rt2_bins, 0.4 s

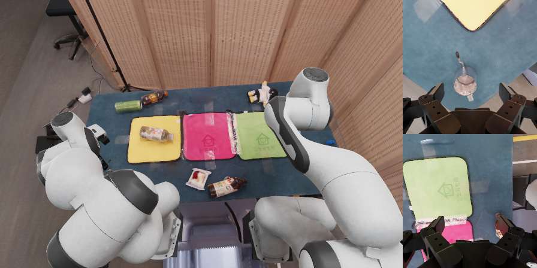R 330 -257 310, 0 1 -100, -100 2 0, 85. L 224 521 187, -7 4 -100, -62 -79 1, 85. Camera -119 39 1117, 47 3 -88, 3 -100 -2

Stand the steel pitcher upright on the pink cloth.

0 128 128 128 128 128 128 0 119 149 104 130 130 151 0
